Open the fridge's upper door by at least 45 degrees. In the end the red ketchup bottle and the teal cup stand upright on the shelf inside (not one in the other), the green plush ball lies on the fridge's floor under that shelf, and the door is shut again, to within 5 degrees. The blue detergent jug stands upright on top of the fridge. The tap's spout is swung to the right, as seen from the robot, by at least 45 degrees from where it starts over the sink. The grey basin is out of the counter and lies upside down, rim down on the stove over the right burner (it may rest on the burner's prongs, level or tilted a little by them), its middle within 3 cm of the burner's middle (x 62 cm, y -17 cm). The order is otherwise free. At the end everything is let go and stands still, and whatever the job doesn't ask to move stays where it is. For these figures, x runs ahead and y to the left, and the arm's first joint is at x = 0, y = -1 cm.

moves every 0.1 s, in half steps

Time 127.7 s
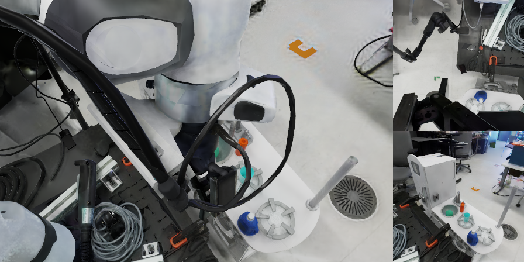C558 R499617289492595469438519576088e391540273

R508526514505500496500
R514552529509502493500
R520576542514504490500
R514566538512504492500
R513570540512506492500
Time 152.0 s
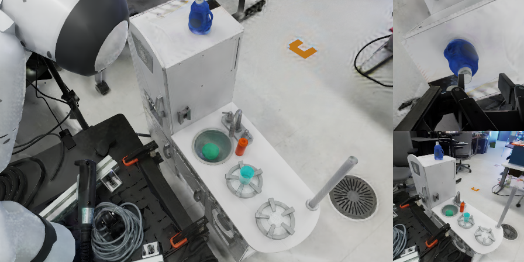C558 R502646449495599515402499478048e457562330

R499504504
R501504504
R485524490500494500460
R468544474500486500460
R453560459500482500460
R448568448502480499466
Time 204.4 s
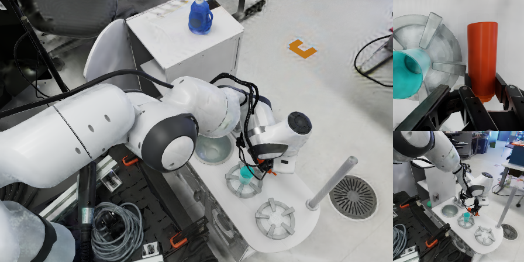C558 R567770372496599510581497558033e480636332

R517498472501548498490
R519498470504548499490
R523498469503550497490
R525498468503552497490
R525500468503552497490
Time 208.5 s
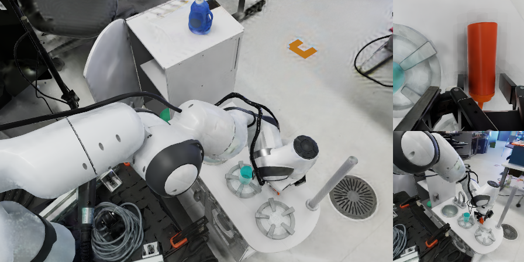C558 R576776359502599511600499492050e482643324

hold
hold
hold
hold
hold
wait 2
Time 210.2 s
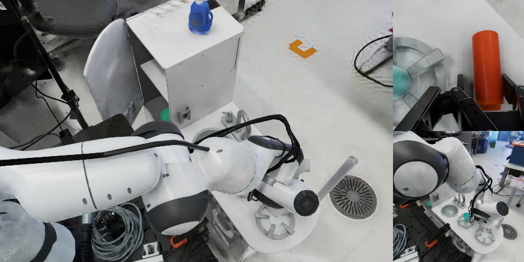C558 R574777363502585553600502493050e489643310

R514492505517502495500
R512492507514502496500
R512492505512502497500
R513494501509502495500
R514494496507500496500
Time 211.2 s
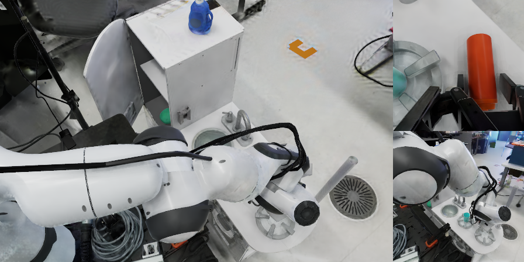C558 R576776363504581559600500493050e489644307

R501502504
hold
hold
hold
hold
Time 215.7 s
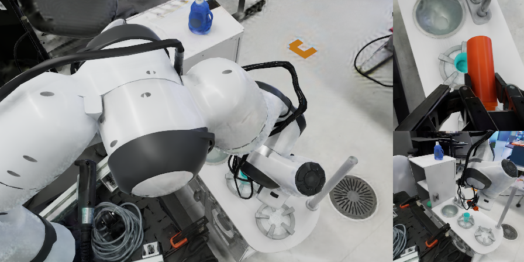C558 R552729354492588548596494527032e486582306

R380376479483450482490
R372368481480446479490
R402394490486458481490
R402398492486458481490
R401404488484454479490
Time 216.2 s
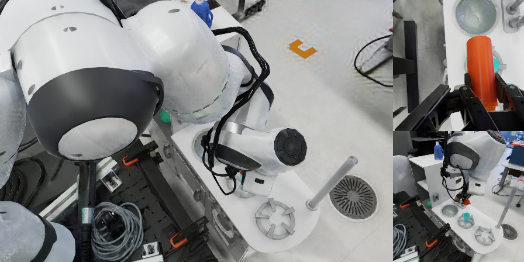C558 R534713350487593535586493551032e472562307

R397406487480450479490e381404504
R394404492479448475490
R399408501478448473490
R402414504478448473490
R409426508480450472490
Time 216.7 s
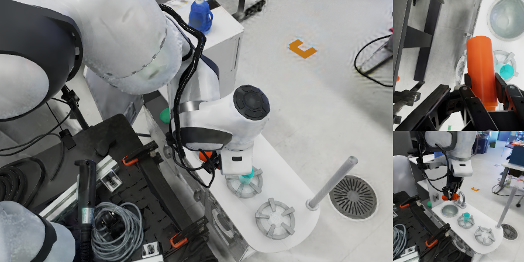C558 R517702346489598516566496575032e455549309

R418434512479452470490
R428446518481452470490
R434452524483452469490
R445460534487452468490
R453464540489452468490
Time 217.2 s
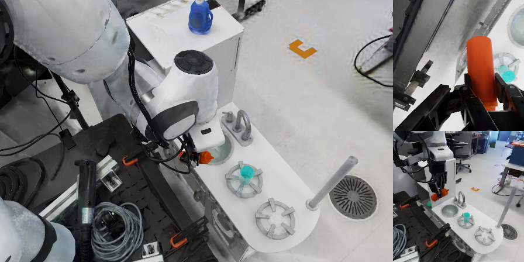C558 R504696345502600497542502591032e441542307

R463470547491454467490
R469474552493454467490
R477476560495454466490
R483478565497454468490
R487480568498456469490
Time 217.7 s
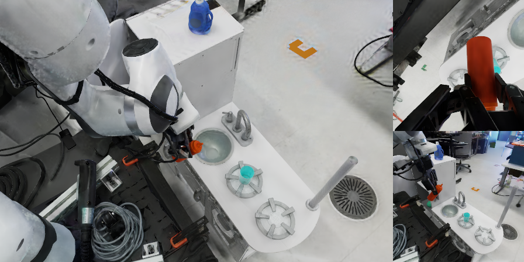C558 R498694351526596490514507599032e437541307

R493484566499458473490
R499484565500464477490
R504486561500468479490
R508490558501472481490
R508492554500474484490
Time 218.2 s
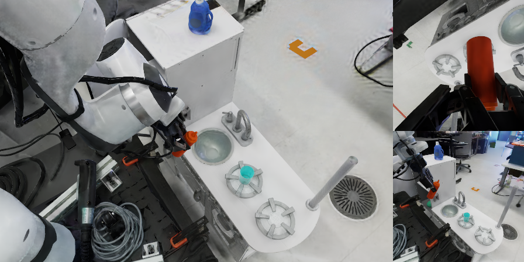C558 R497694356540592494497507600032e436541309

R508494554500476484490
R508494552498476484490
R508492545498482486490
R507492540499486490490
R506490536500490494490
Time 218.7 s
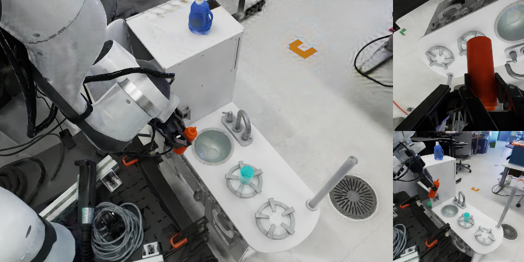C558 R497694359546589497490509599032e436542312

R505490534501490496490
R505488532501492496490
R505490532501492496490
R503492526499492496490
R501494518499494498490
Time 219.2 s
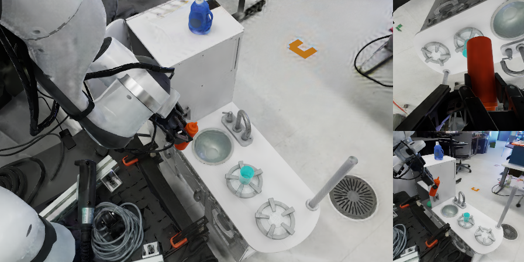C558 R498693362547588498488508599032e436542312

R499498511
hold
hold
hold
hold
hold
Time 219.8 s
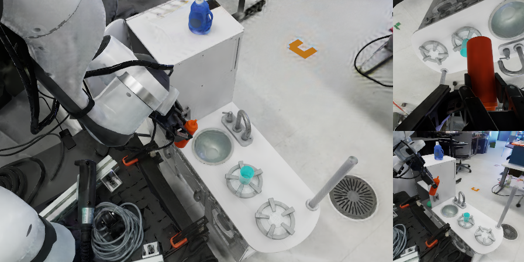C558 R498693363548588499487509599032e436542313

hold
hold
hold
hold
R486500525503490495490
R473502553505478488490
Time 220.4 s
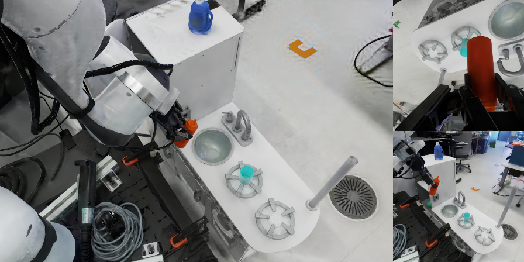C558 R498693364548588499485509598032e436542313

R469502560506478486490
R462506573510476483490
R456508583510472483490
R460508575510476485490
R458512580510474485490
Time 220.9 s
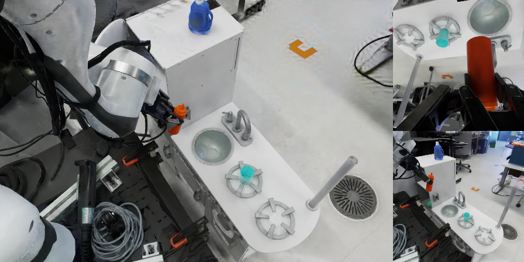C558 R491693376556582513466508594032e433543317

R454512583512472482490
R458514574510474485490
R453516577511474487490
R449520580511472487490
R452520575511474489490
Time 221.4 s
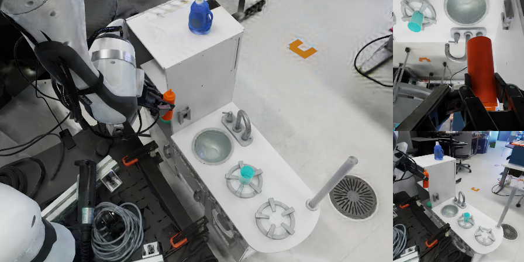C558 R483694390560575528449508586032e431546323

R449524578512472491490
R447528581512470491490
R449528578511472493490
R450532582511472493490
R449536585509472495490e515536548
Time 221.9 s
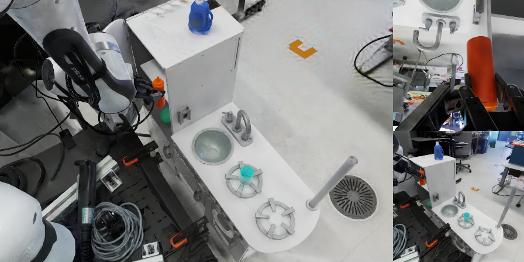C558 R476696403559569542436508576032e430549329

R455536577510474497490e522536544
R462540579508476500490
R472544580506478500490
R477542575505480503490
R482546579505480503490e548552541
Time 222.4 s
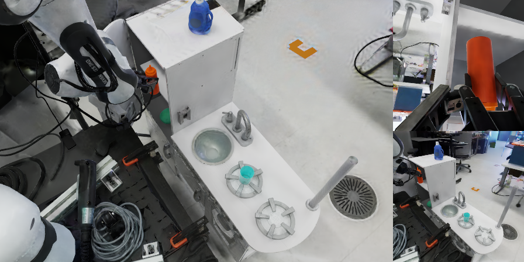C558 R470700418554564555424509564032e433555336

R488550584505480505490e561558539
R494552585505482505490
R502556584503482503490
R503560588503482503490e569578539
R500560583503482503490e571578532
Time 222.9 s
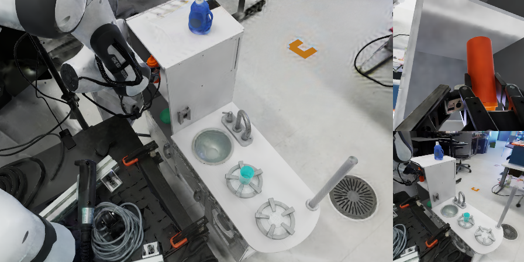C558 R469706436546561565416506554032e442565343

R500564583504486505490
R502566576504488505490
R497566573504488505490e561588527
R490556555502490506490e554572516
R489552544502492506490
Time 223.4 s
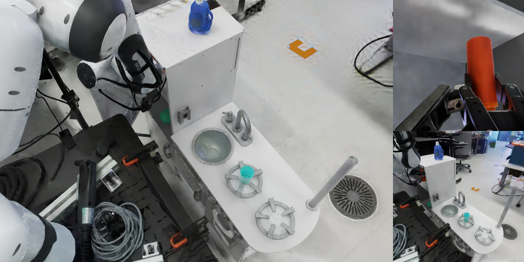C558 R470713449541559570413503549032e452577347

R491548534501496504490
R488546530
R483542528501496504490e529552509
R482538524501494504490e530548504
R485532512
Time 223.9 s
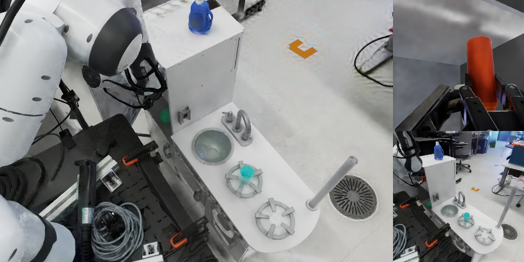C558 R470717455540557572412501548032e457584348

R491534505
R492536500
R488536501
R486538502498498501490
R485534500e515530502
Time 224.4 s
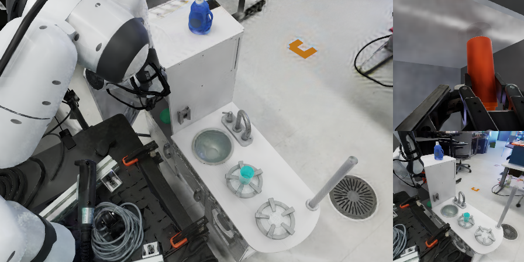C558 R471720456540557572412501548032e459588348

R483528498e515526500
R484524496
R488522495
R488520495
R486518495
